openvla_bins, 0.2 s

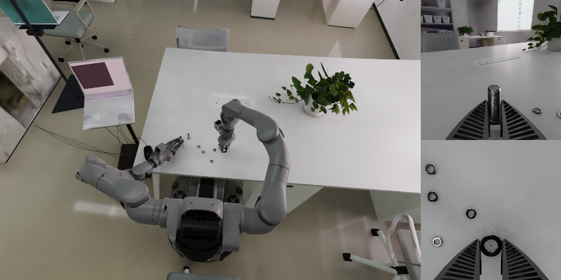R 87 57 1425, -3 53 85, 79 -50 34, 33. L -188 6 1427, 58 -52 63, 79 53 -29, 18. Camera 1293, 3 -51 -86

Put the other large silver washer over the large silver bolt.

149 111 122 128 124 122 59 155 135 128 127 131 135 0
